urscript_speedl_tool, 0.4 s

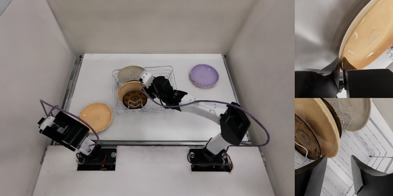R 13 751 502, -52 48 71, 61 -37 70, 45. L -370 909 313, 29 84 45, 49 -53 69, 4. Camera 940, 0 87 50, 100 0 0

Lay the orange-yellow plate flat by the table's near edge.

speedl(in_tool([0.002, -0.004, 0.001, 0.01, 0.00, -0.01]), a=5) # right
rq_move(122) # right
speedl(in_tool([0.001, 0.000, 0.000, 0.01, 0.00, 0.01]), a=5) # left
rq_move(255) # left
